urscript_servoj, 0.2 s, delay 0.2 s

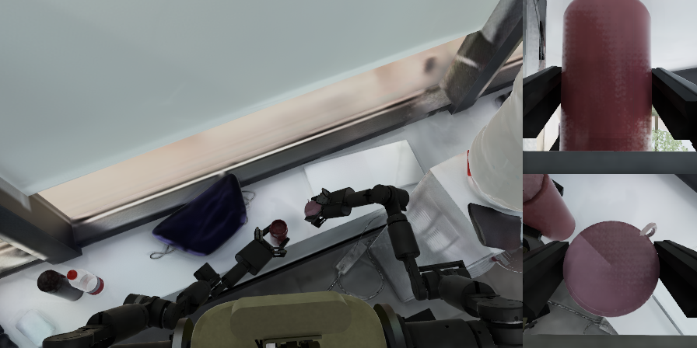R joints -72 85 85 -65 37 70 -72, 499 -152 126, 21 50 -84, 92 -40 0, 66. L joints -106 -102 -76 12 40 35 -15, 443 -32 47, 64 -63 -43, 70 71 0, 66. Camera -15 33 1518, 43 -1 -90, -7 -100 -2
servoj([-1.2540, 1.4866, 1.4897, -1.1317, 0.6514, 1.2252, -1.2502]) # right
rq_move(37) # right
servoj([-1.8459, -1.7781, -1.3350, 0.2166, 0.7032, 0.6053, -0.2552]) # left
rq_move(37) # left

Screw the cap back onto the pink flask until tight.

servoj([-1.1745, 1.4896, 1.4158, -1.1153, 0.6981, 1.3737, -1.3959]) # right
rq_move(78) # right
rq_move(79) # left
